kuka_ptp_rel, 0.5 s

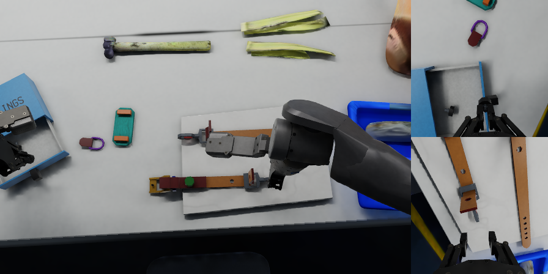R joints 112 33 -121 -99 59 65 39, 408 -147 132, 4 -5 -100, 97 -24 5, 34. L joints -102 61 120 -70 -39 25 -67, 474 390 102, 7 -27 -96, -91 -41 5, 7. Camera 279 3 850, 28 -2 -96, -6 -100 0

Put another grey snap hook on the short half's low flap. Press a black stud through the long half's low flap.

R: PTP_REL {A1 -1.43, A2 8.20, A3 5.53, A4 -3.73, A5 17.49, A6 0.70, A7 -17.11}
R: GRIP(34.5)
L: PTP_REL {A1 1.76, A2 4.45, A3 -4.13, A4 -6.21, A5 -8.52, A6 -4.56, A7 2.75}
L: GRIP(0.0)
